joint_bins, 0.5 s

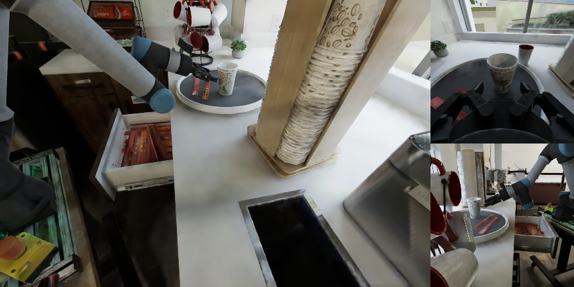R joints -184 -58 112 -209 -100 5, 720 44 114, 88 -23 -42, -26 -97 0, 85. Camera 271 -527 403, 47 56 -68, 78 -63 2

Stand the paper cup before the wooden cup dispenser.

126 136 120 129 129 127 254
